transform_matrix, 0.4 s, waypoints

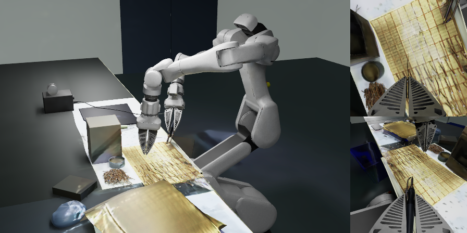R 353 -57 80, 34 63 -70, 88 -47 1, 21. L 541 136 71, 10 -6 -99, -94 32 -12, 3. Camera 975 1683 816, -32 -88 -34, -94 35 0
right matrix: 0.327 0.883 0.336 0.353 0.624 -0.469 0.625 -0.057 0.710 0.005 -0.704 0.080; gripper: 0.021
left matrix: -0.327 -0.939 0.105 0.541 -0.945 0.323 -0.055 0.136 0.018 -0.117 -0.993 0.071; gripper: 0.003

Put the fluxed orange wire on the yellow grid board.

right matrix: 0.328 0.883 0.336 0.353 0.622 -0.469 0.626 -0.057 0.711 0.004 -0.703 0.080; gripper: 0.000
left matrix: -0.052 -0.998 0.032 0.484 -0.998 0.051 -0.044 0.131 0.042 -0.034 -0.999 0.062; gripper: 0.000
